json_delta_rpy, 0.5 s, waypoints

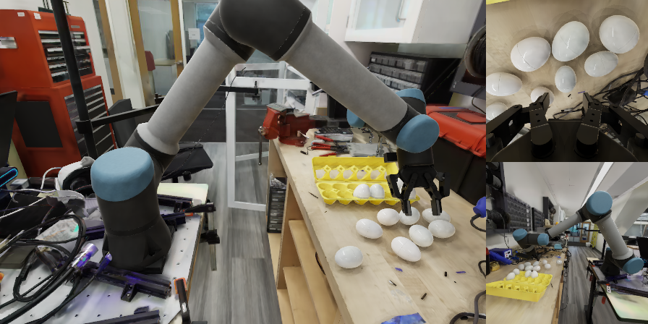R 686 26 85, 1 -59 -81, 98 -17 14, 53. Camera 223 -465 455, 4 90 -44, 100 -4 2

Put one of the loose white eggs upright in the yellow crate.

{"arm": {"position": {"x": -0.2, "y": -14.2, "z": -48.7}, "rotation": {"roll": -0.4, "pitch": 0.3, "yaw": 1.9}}}
